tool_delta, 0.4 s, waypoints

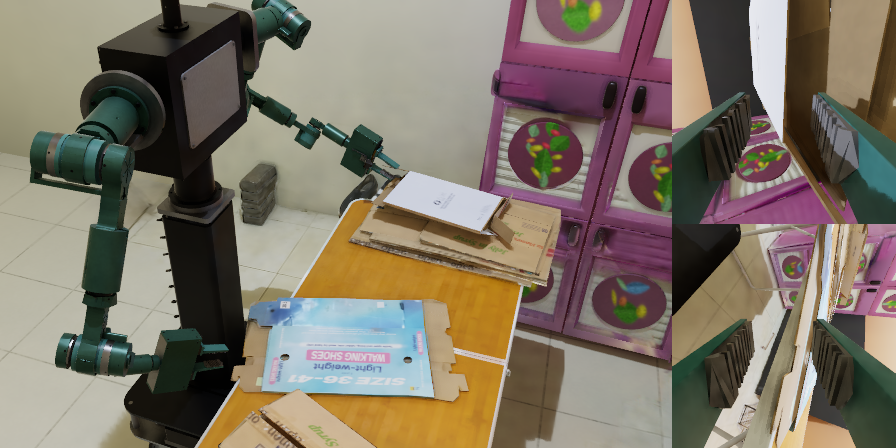R -288 1202 1180, 77 39 50, 32 -92 21, 39. L 180 1073 1873, 82 34 -46, -30 94 16, 40. Camera 1211, 0 56 83, 100 0 0

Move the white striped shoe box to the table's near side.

R503520570491500500479 L501502557500500500460
